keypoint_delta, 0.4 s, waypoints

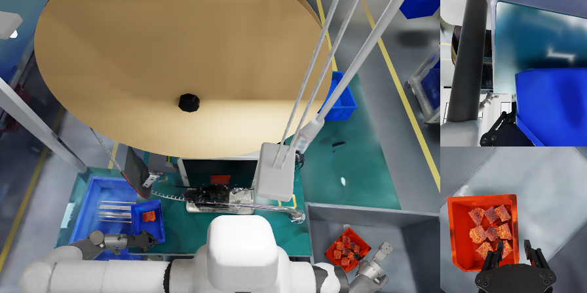R 654 1437 149, 31 91 26, 65 0 -76, 39. L -292 1235 204, 77 63 11, -20 7 98, 3. Camera 1550, -1 88 47, 100 1 0

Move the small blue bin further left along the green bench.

R501500500497500504502500497 L545509487505497484500498492
